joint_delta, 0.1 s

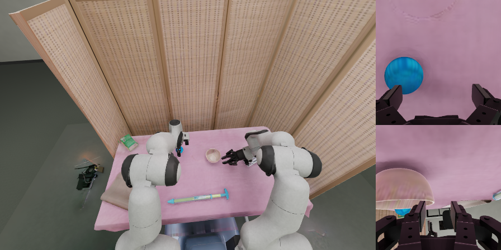R joints -15 32 -1 -119 62 107 -10, 520 -196 84, -1 88 -48, -100 4 9, 32. L joints -10 28 1 -111 -1 139 33, 615 144 98, 0 -1 -100, -100 -5 0, 85. Camera -57 72 1115, 68 -1 -73, -4 -100 -3

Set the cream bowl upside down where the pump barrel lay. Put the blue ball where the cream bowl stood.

R489500513513525476486500 L508577502643502427512501
